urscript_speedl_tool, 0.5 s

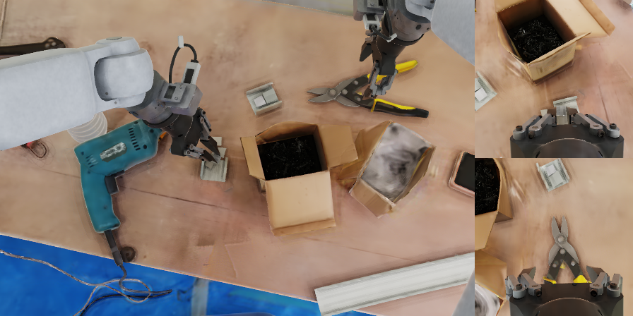R 241 911 472, -12 99 0, 1 0 100, 82. L -42 947 326, 43 89 -15, -32 0 -95, 16. Camera 992, 0 95 32, 100 0 0

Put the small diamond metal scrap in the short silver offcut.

speedl(in_tool([0.000, 0.000, 0.000, 0.00, 0.00, 0.00]), a=5) # right
rq_move(22) # right
speedl(in_tool([0.042, -0.221, 0.018, 0.33, 0.00, -0.66]), a=5) # left
rq_move(255) # left
